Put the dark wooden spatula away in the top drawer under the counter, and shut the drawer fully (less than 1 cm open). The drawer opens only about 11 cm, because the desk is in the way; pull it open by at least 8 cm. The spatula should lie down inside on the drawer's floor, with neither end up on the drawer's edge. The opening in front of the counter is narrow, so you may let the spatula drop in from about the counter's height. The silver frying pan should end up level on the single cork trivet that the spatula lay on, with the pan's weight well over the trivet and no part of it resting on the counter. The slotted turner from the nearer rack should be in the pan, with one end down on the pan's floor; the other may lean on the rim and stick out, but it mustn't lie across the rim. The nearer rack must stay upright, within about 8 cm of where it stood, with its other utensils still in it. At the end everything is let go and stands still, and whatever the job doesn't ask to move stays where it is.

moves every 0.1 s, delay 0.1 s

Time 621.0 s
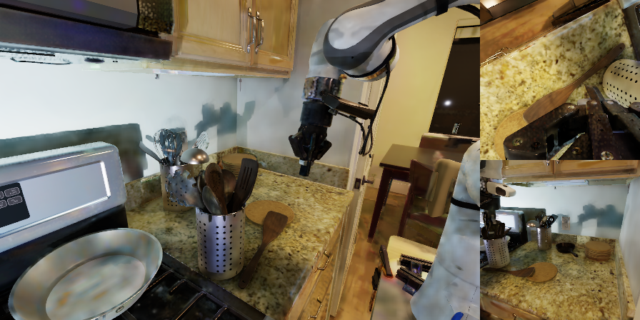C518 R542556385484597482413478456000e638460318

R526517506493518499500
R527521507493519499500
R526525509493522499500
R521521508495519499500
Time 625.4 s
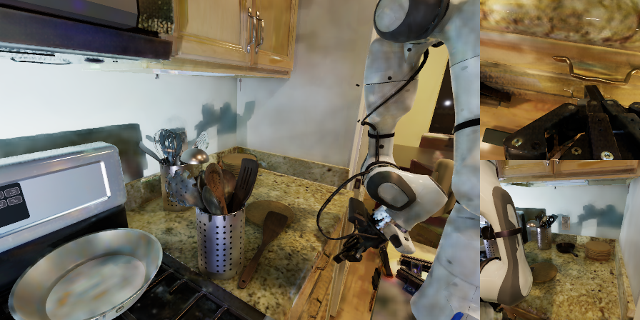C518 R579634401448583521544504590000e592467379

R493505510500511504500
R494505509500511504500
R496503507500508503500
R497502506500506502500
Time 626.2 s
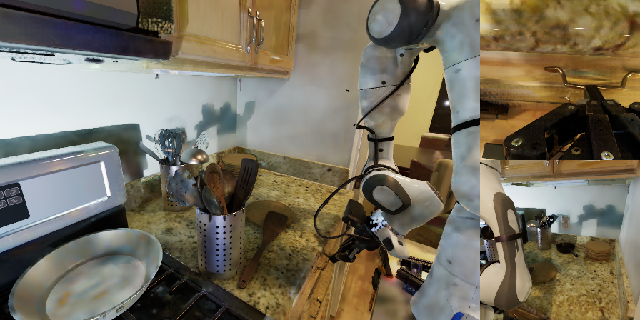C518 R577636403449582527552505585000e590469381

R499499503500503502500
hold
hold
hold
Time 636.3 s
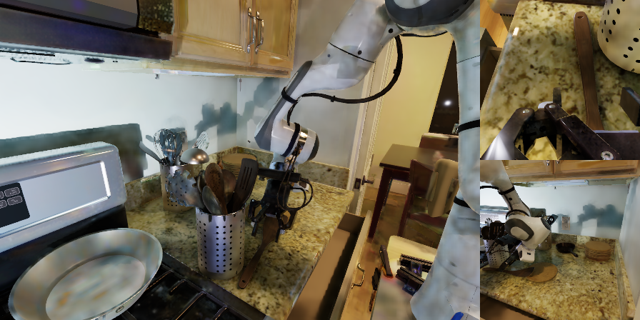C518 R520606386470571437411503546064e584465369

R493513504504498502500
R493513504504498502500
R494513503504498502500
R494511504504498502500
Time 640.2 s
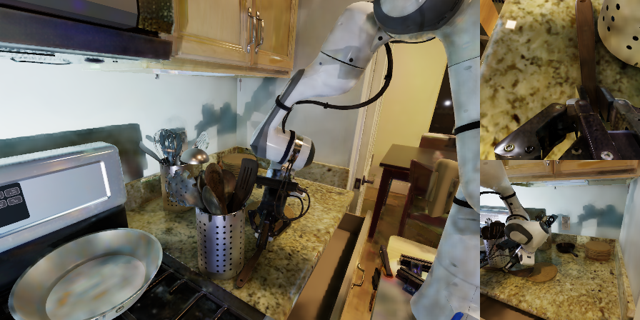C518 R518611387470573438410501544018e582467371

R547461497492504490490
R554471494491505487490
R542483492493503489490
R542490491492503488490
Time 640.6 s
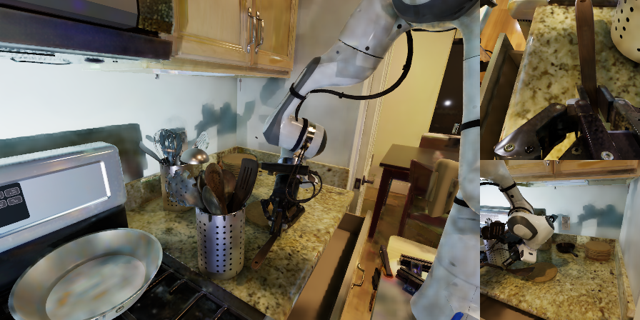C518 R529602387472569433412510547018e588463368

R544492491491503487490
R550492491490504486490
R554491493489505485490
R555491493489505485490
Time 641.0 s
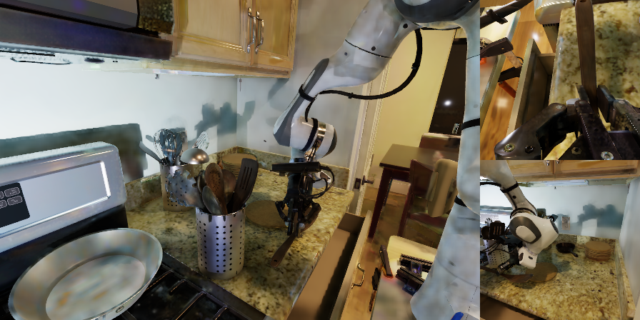C518 R541600385477564427416525548018e591462369

R554491493489505485490
R554492493488505485490
R553494493488504484490
R550496495488504485490
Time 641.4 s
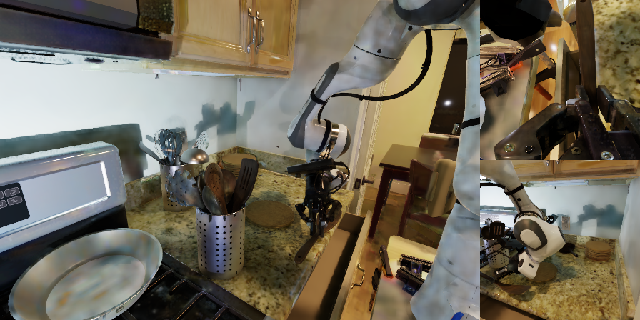C518 R556598383480557421423541549018e594462371

R538498496491502488490
R525508500492501493490
R515515502492500496490
R511519504492499498490
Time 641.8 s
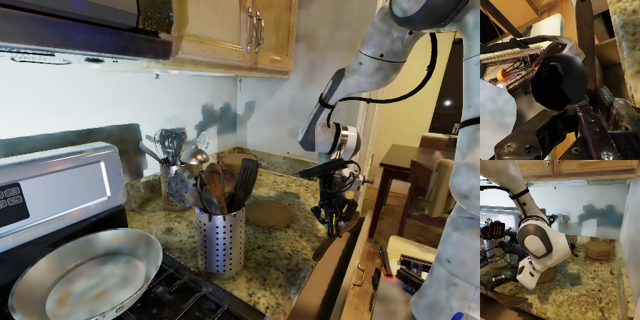C518 R566598381480551416429551548018e595463374

R508520507493498500490
R507519508494498501490
R505516508495498502490
R503513507495498502490
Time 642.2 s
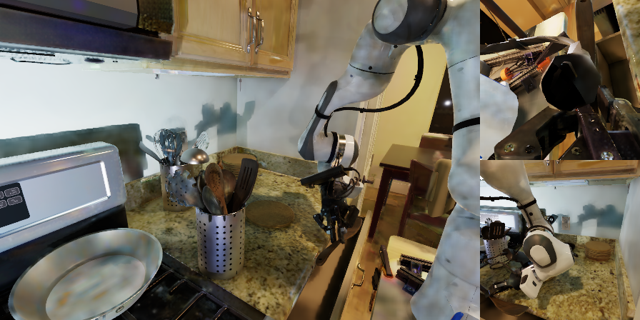C518 R569603382481546413429555545018e592468381

R502511507496499502490
R501510506496499502490
R500509506496499502490
R499507505497499502490
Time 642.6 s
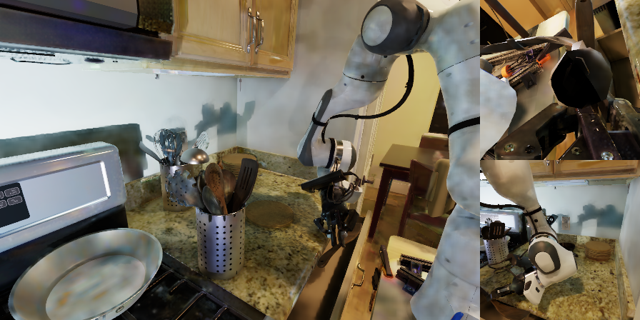C518 R570606382481542411429556542018e590472385

R499505505
R498503504
R497501503
R497500503
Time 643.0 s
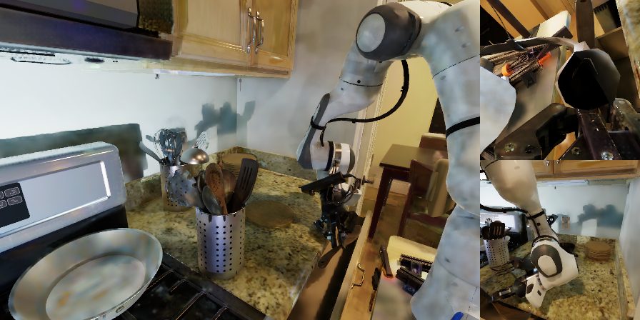C518 R571608383481541411428556541018e589474388

R497499503
R498500502
hold
hold
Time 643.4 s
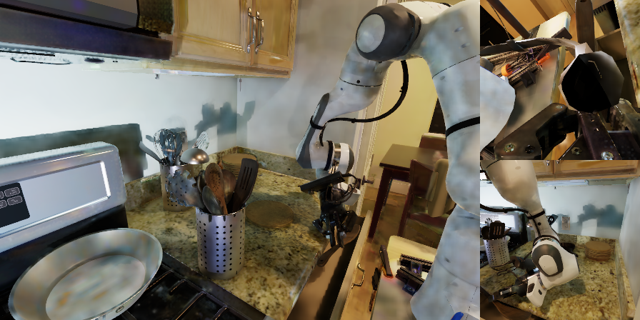C518 R570607384481540410427556540018e589474388

hold
hold
hold
hold
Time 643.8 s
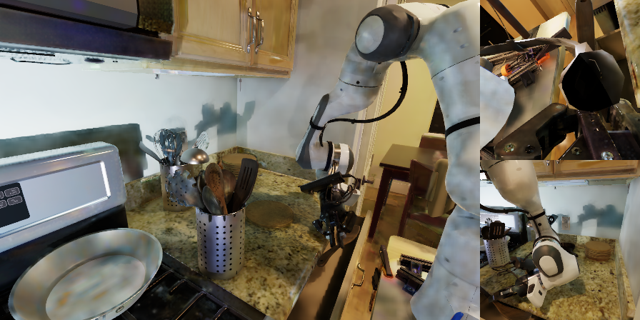C518 R570608384481540410427556540018e589475389

hold
R500499500500500500518
R500499500500500500518
R500499500500500500518
R500500500500500500511
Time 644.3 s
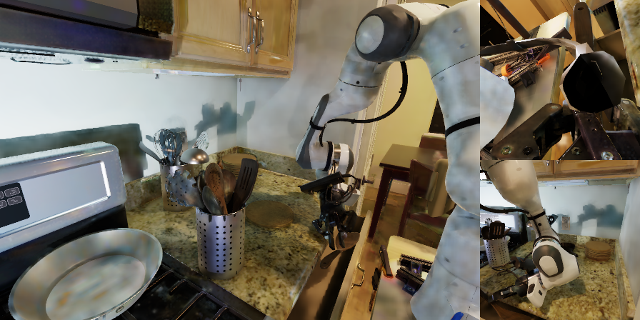C518 R570608384481540410427556540029e589475389

hold
hold
hold
hold
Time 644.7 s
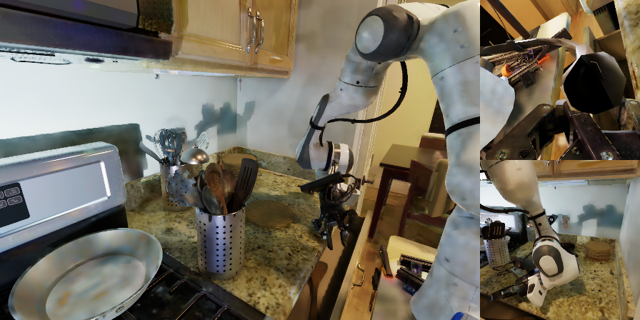C518 R570608384481540410427556540036e589475389

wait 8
R511493493499503499500
R522485486498505498500
R532478479497507498500
R530477481498506498500
R532476477499508496500
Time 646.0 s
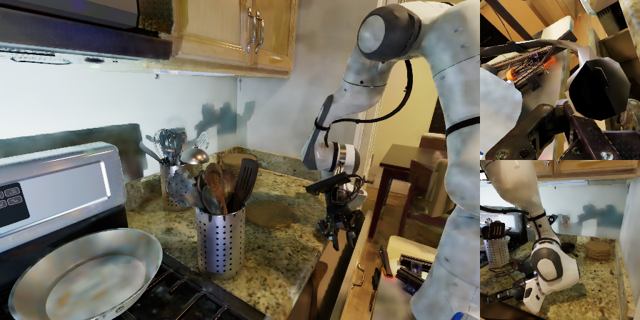C518 R574606381477537410430558542036e591474388

R534477472499510494500
R531479472499510494500
R522492471500513490500
R512506473502517485500
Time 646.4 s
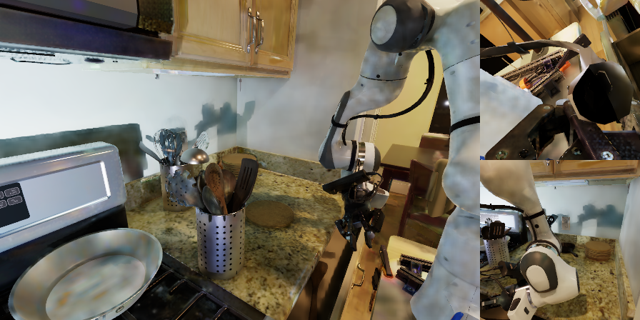C518 R582601375469535412436561547036e596469385

R504520474504519481500
R497528474505521480500
R494531475505522480500
R493531476504522479500
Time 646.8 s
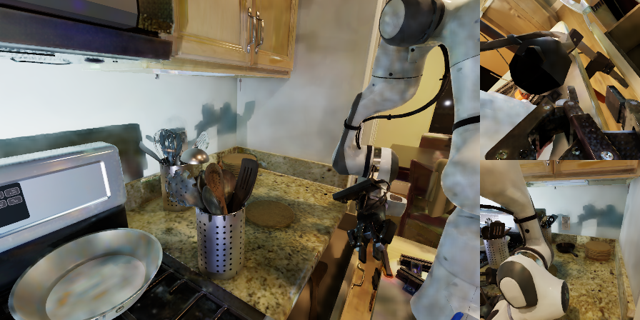C518 R584607368459541419455568557036e599467382

R493532477504522479500
R494532478504522479500
R494533478504522479500
R495533477504521479500
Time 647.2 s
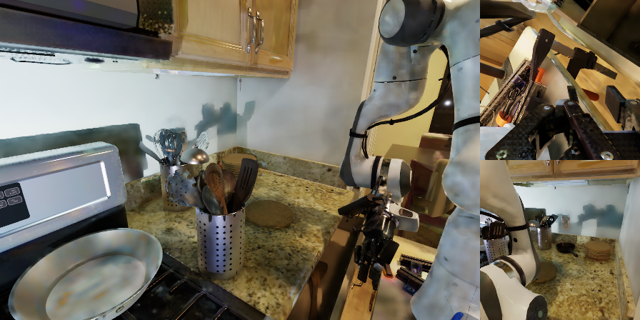C518 R581617363449551431482572567036e598467382

R494534478504521479500
R494536479504521480500
R488531491507517487500
R483526501510513495500
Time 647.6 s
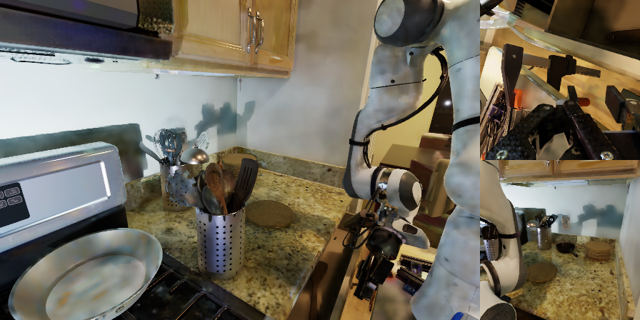C518 R576626358443563447511570571036e595468382

R480520511512509501500
R479517517514507504500
R474515523515507506500
R470514528516507507500
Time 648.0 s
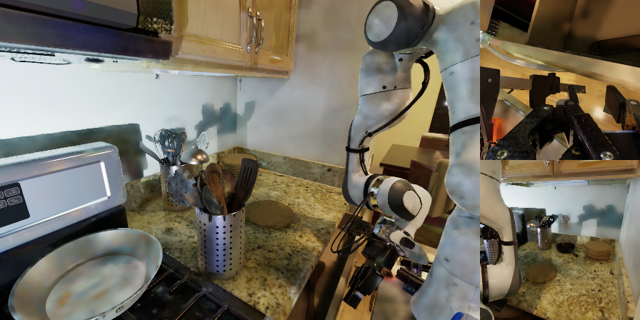C518 R570632360438567460519562576036e590471385

R466513530516507509500
R464512531516507510500
R466512530515507509500
R470512527513506508500
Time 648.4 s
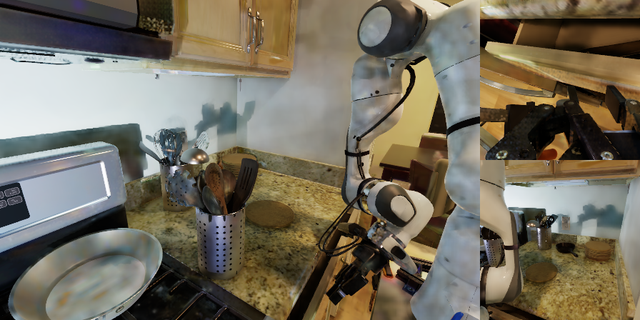C518 R561635367430567476521552583036e588474387

R476511522511505507500
R485508515507503505500
R488507512506503504500
R490506510505503503500
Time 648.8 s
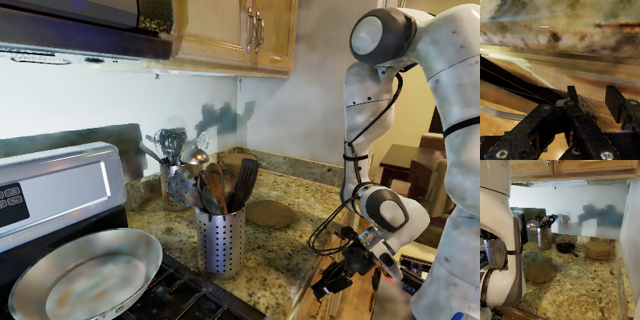C518 R554637373425564486522545587036e585477390

R490505509505503503500
R490505509505502503500
R490505509505502503500
R490505509505502503500
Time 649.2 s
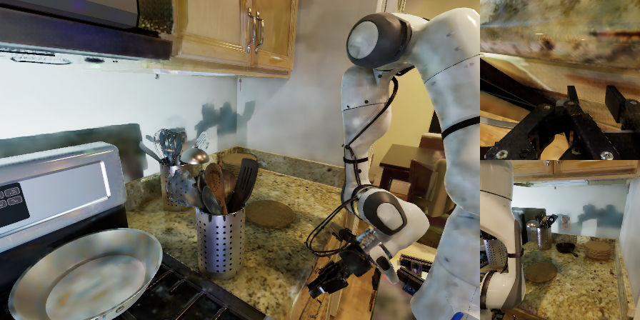C518 R551638375423563490523542588036e585479392

R490505509505503503500
R491504509504502503500
R491502508503502503500
R491501509503501502500
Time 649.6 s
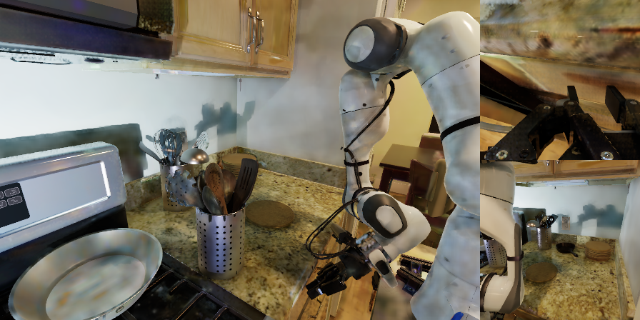C518 R551639375422563493524539589036e584481393

R491500509502501502500
R491500509
R491500509
R491500509
R491500509
R491500509
R501492499501495503500
R510485490501490504500
R520478481500485505500
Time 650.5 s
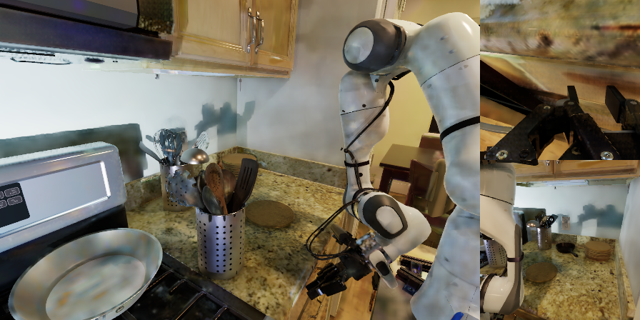C518 R551639374422562492522539589036e584481393

R530468474499480504500
R535459469499477504500
R527451471499475504500
R517446475499474503500
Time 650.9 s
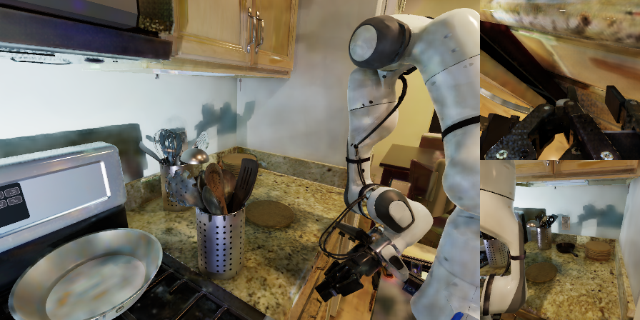C518 R557633368422557475501541591036e588478391

R505444482500473501500
R497444486501473500500
R493444488502472498500
R491445488502472498500
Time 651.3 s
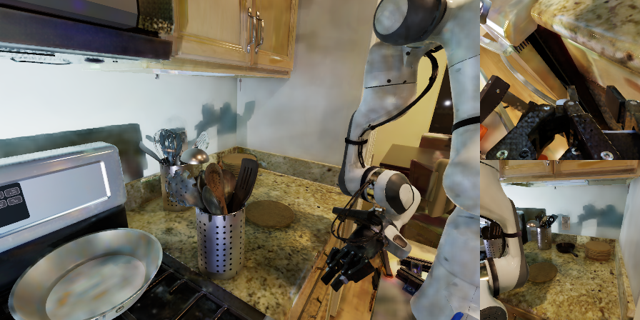C518 R557619364428552454474541587036e595467379

R488446487504472497500
R484446485506473497500
R477447482509474496500
R472448480513475495500
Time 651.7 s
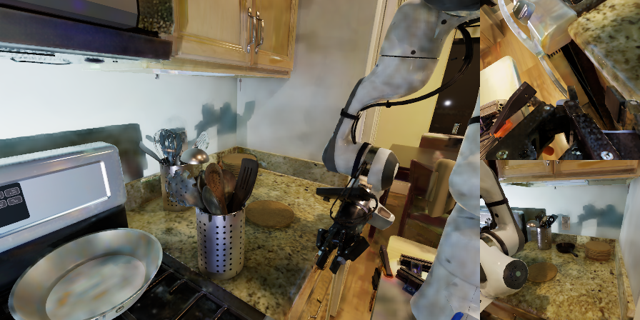C518 R553605361443554438450538578036e601458361

R466453477518479494500
R463457476521482494500
R464466477525487493500
R467474479527491493500
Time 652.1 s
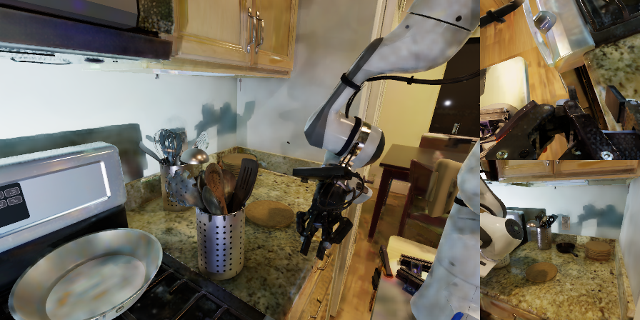C518 R540592356459564435434529570036e609454341

R479483484522495494500
R478486485523498495500
R475488486524499496500
R480492489520500497500
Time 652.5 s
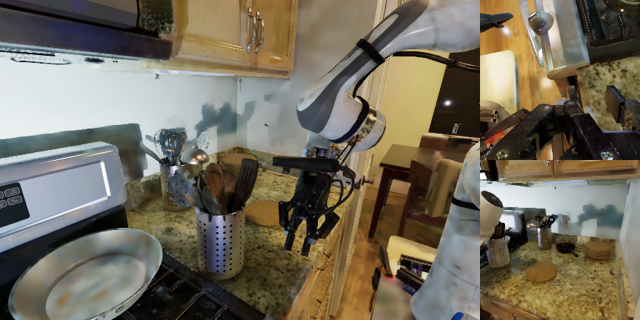C518 R530586350468579448429517569036e618454326

R475489487521500497500
R469487487522500497500
R474489491518501498500
R469488488520499498500
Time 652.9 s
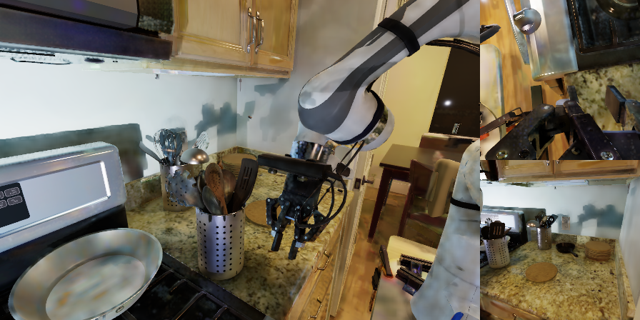C518 R522583346472589464428506569036e623456319

R466487489522499498500
R471489492519499498500
R466489489520498499500
R462490491521498499500
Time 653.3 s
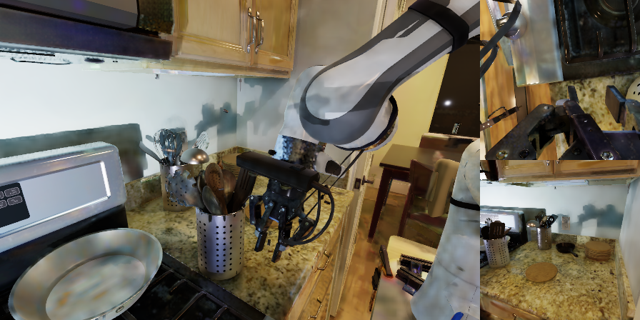C518 R514580342475595480426495567036e622457315

R465492494518499499500
R459493491518498501500
R454495491518497502500
R455496491517497502500
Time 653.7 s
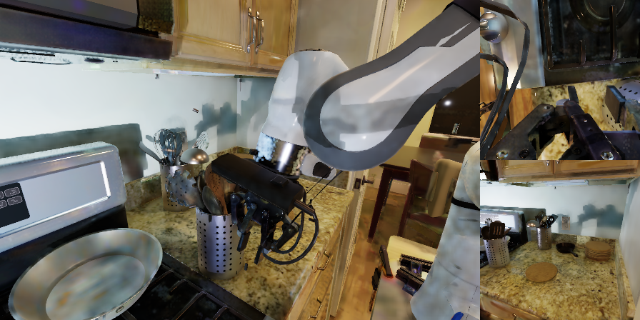C518 R505578339476597499424482563036e619458311

R452499490516496504500e464502493
R448500490515495506500
R447501490514494507500
R445506491512493510500
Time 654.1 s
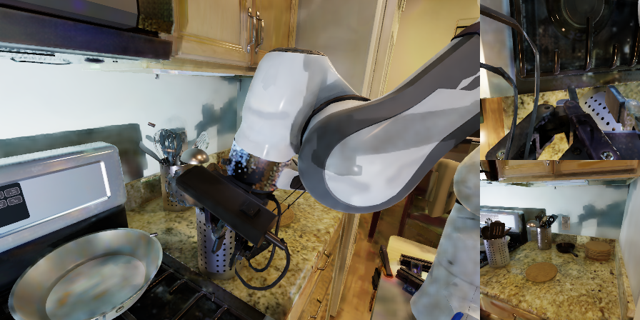C518 R493578337474595515422470555036e610460307

R444509492509492512500
R446512493506491513500
R458509493503493511500
R463506493502493510500
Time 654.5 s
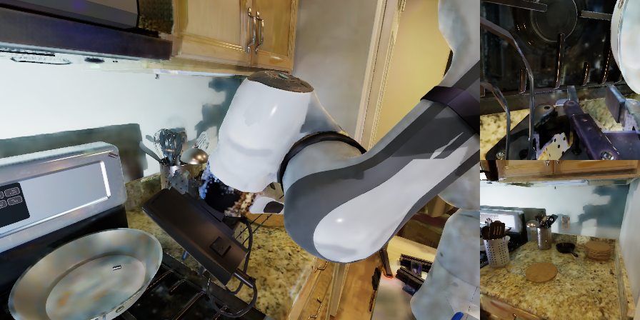C518 R479582337464590524421457544036e598462305

R466503491501494510500
R468503490501494510500
R472502491501494509500
R476501493501495507500
